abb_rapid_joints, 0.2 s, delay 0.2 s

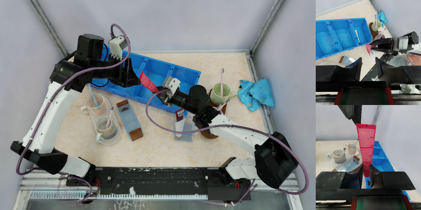R joints 39 74 43 31 -21 -16, 300 2 268, 50 87 0, 84 -48 26, 20. L joints -26 83 106 -59 26 -9, 286 78 366, 45 -70 -55, -61 -69 38, 45. Camera -159 -26 964, 49 2 -87, 0 -100 -3
T_ROB_R: MoveAbsJ [39.2,73.9,42.9,31.2,-21.1,-16.0], vmax, fine, tool0;
T_ROB_R: g_MoveTo 19.7;
T_ROB_L: MoveAbsJ [-25.9,83.4,105.7,-59.5,25.6,-8.8], vmax, fine, tool0;
T_ROB_L: g_MoveTo 44.7;

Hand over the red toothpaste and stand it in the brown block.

T_ROB_R: MoveAbsJ [39.4,73.8,43.1,30.7,-20.7,-15.8], vmax, fine, tool0;
T_ROB_R: g_MoveTo 0.0;
T_ROB_L: MoveAbsJ [-32.1,85.9,102.3,-54.6,12.7,-21.6], vmax, fine, tool0;
T_ROB_L: g_MoveTo 45.9;
